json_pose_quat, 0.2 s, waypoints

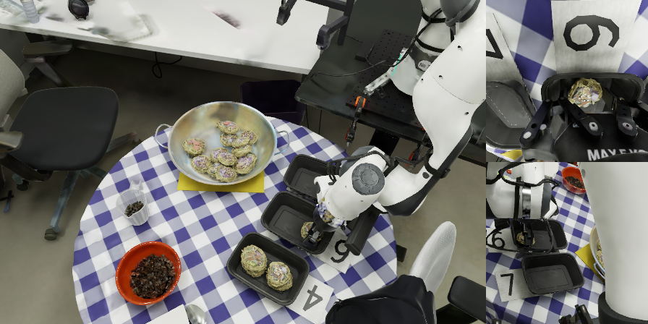R 550 -106 16, -2 -21 -98, 100 -8 0, 66. Camera 1042 -60 958, -53 -28 -80, -47 88 0
{"arm": {"position": [0.550, -0.106, 0.016], "rotation": [0.073, 0.732, 0.673, -0.080], "gripper": 0.066}}

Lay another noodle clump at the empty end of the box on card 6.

{"arm": {"position": [0.548, -0.105, 0.020]}}
